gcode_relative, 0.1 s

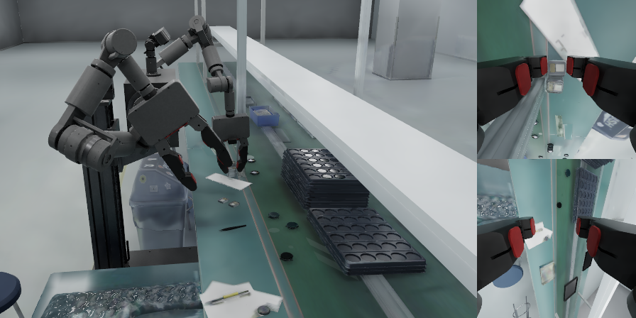R 179 -494 371, 55 3 -83, 83 0 55, 106. L 352 353 44, 4 10 -99, -100 0 -4, 48. Camera 94 -1768 879, 13 93 -34, 99 -13 0

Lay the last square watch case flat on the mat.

T2 G91 G1 X0.0 Y0.0 Z0.0 A0.0 B0.0 C0.0 S7.6
